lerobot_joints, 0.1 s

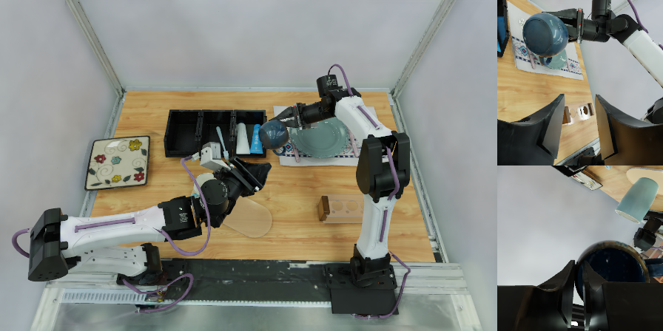R joints 11 119 101 -46 -59 86, 410 -54 217, 3 88 -47, -85 -22 -48, 8. L joints -72 62 43 13 -44 -56, 208 -7 292, 88 -46 -10, -21 -58 79, 39. Camera -172 10 947, 51 2 -86, 2 -100 -1
{"right_j1.pos": 11.4, "right_j2.pos": 119.2, "right_j3.pos": 101.0, "right_j4.pos": -46.5, "right_j5.pos": -59.4, "right_j6.pos": 85.5, "right_grip.pos": 9, "left_j1.pos": -71.6, "left_j2.pos": 62.4, "left_j3.pos": 43.2, "left_j4.pos": 12.8, "left_j5.pos": -44.0, "left_j6.pos": -56.5, "left_grip.pos": 47}

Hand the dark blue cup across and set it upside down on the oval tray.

{"right_j1.pos": 12.9, "right_j2.pos": 115.6, "right_j3.pos": 101.4, "right_j4.pos": -50.3, "right_j5.pos": -65.8, "right_j6.pos": 93.6, "right_grip.pos": 0, "left_j1.pos": -71.6, "left_j2.pos": 62.4, "left_j3.pos": 43.2, "left_j4.pos": 12.8, "left_j5.pos": -44.0, "left_j6.pos": -56.5, "left_grip.pos": 47}
